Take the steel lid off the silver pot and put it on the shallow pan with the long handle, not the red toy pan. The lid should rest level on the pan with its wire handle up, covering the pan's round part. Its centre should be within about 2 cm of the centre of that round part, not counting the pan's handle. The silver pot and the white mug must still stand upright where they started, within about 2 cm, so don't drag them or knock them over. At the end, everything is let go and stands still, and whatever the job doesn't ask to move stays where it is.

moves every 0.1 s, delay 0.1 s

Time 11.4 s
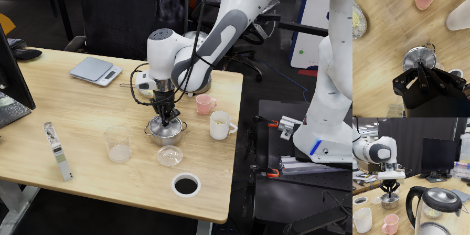C543 R495693449501600500571499430004e587554442

R502501501
R502501501
R502501500
R502501500
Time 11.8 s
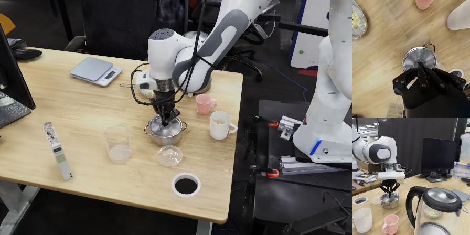C543 R495693449500600500571500430004e587554442

R502501500
R502501500
R502501500
R502501500
R502501500
R502501500
R502501500
R502501500
R502501500
R502501500
R502501500
R502501500
R502501500
R502501500
R502501500
R502491500
R502482500
R502471500
R501461500
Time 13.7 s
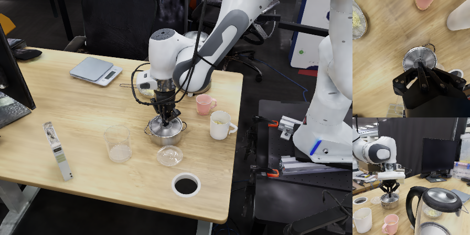C543 R495692449500600500571500429004e589553442

R493459504500497500496
R487461508501494500496
R476467530501486500496
R467471551501479499496
